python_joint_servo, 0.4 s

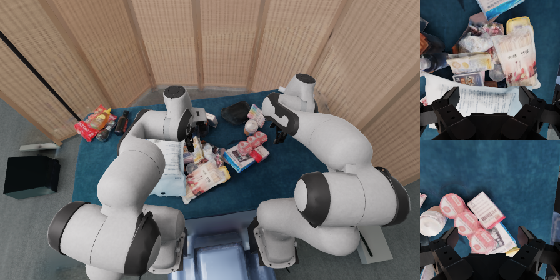R joints 0 -21 -6 -149 6 122 37, 380 -270 227, -9 13 -99, -100 1 9, 85. L joints -8 -30 -12 -153 -11 124 25, 348 110 253, -1 -7 -100, -99 -15 2, 85. Camera -165 31 1162, 49 -1 -87, -4 -100 -2
right.servo_j([-0.008, -0.369, -0.108, -2.594, 0.097, 2.124, 0.647])
right.gripper.move(0.085)
left.servo_j([-0.138, -0.523, -0.212, -2.664, -0.200, 2.156, 0.429])
left.gripper.move(0.085)

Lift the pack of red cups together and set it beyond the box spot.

right.servo_j([-0.002, 0.021, -0.175, -2.363, 0.267, 2.151, 0.442])
left.servo_j([-0.200, -0.217, -0.359, -2.510, -0.299, 2.329, 0.179])
